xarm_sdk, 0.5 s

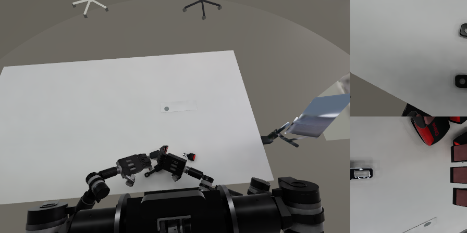R 345 21 58, -8 64 -76, 96 27 12, 68, tips -27 91 161, -18 161 187, -21 184 162, -19 203 134. L 245 260 129, -62 -49 -61, -73 9 68, 117, tips -34 -92 163, 50 -217 211, 52 -241 184, 47 -262 153. Camera 50 -15 1438, 42 -2 -91, -8 -100 -2
right.set_servo_cartesian([345.2, 20.8, 58.1, 170.7, -39.5, 111.6])
right.set_gripper_position(493)
right.move_thumb(-27.4, 90.9, 161.1)
right.move_index(-18.0, 161.4, 186.7)
right.move_middle(-21.4, 184.0, 161.9)
right.move_ring(-18.7, 203.1, 133.6)
left.set_servo_cartesian([244.9, 259.6, 129.4, 132.1, -24.3, -72.2])
left.set_gripper_position(817)
left.move_thumb(-34.2, -91.5, 163.2)
left.move_index(50.3, -216.9, 211.2)
left.move_middle(51.8, -241.5, 183.7)
left.move_ring(46.8, -261.6, 153.4)

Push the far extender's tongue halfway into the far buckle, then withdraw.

right.set_servo_cartesian([343.1, -81.5, 82.4, 171.1, -39.5, 88.3])
right.set_gripper_position(562)
right.move_thumb(-27.5, 90.6, 161.8)
right.move_index(-8.5, 170.4, 194.4)
right.move_middle(-12.0, 194.1, 169.9)
right.move_ring(-10.1, 212.9, 140.8)
left.set_servo_cartesian([325.7, 290.7, 129.5, 132.5, -24.6, -81.9])
left.set_gripper_position(814)
left.move_thumb(-34.2, -91.6, 163.1)
left.move_index(50.5, -216.9, 211.2)
left.move_middle(51.7, -241.4, 183.6)
